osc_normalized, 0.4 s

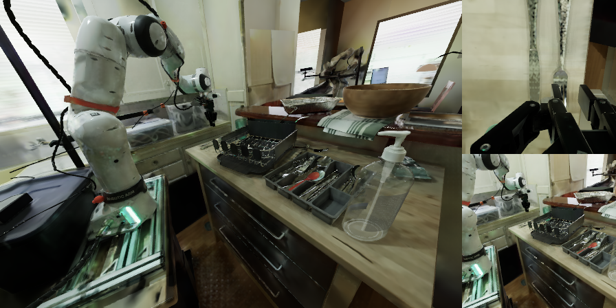R 467 462 130, 2 -3 -100, -26 97 -4, 22. Camera 215 -554 383, 30 85 -43, 92 -38 -11

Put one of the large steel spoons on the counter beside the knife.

[0.219, -0.644, 0.162, 0.012, -0.030, -0.020, 0.47]
